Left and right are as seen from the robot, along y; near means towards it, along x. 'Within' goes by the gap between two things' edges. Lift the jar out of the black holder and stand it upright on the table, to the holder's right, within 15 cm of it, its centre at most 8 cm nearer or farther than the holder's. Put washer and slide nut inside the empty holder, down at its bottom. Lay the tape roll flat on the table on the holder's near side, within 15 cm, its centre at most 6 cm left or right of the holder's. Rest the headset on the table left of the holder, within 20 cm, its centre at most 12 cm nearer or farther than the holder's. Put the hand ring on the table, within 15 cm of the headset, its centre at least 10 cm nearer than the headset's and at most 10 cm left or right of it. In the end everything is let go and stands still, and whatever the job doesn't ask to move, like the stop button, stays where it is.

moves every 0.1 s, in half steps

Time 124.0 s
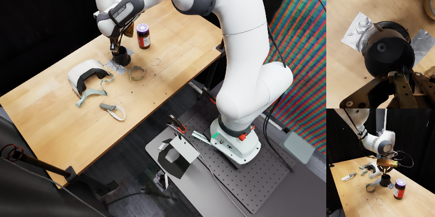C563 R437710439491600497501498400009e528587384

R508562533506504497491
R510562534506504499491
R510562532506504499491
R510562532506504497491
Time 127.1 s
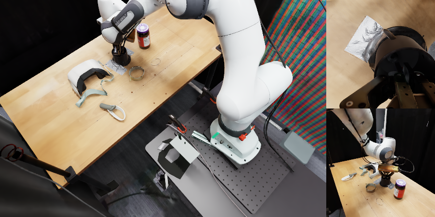C563 R438720443493600500500500400009e525593387

R500500502500500500506
R500500500500500500506
hold
hold
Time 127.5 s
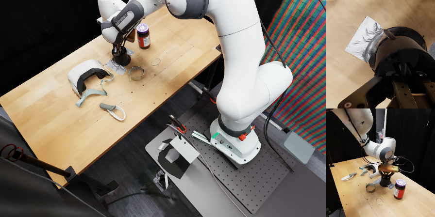C563 R438720443493600500500500400015e525593387

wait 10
R500478500
R502458500
R504428501
R504408497
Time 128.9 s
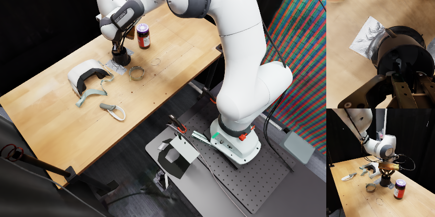C563 R438715444493600501500501400015e526590385

R509396491
R512394485
R524394471496500501540
R532396458496500503540
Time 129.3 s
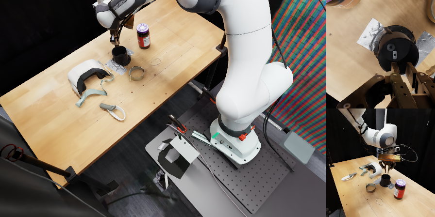C563 R439701444494600502499502400018e530583382

R542400443496498503540
R551402434496498503540
R549414436498498502540
R546426441498496502540
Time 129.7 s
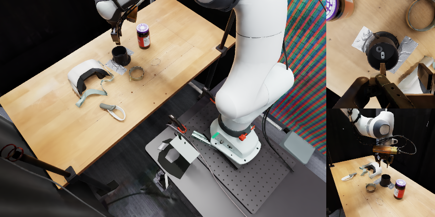C563 R446685436494600501498501400057e537571372

R529454459498496504535
R515476476498496504526
R504492488498496504517
R495500495495496505508
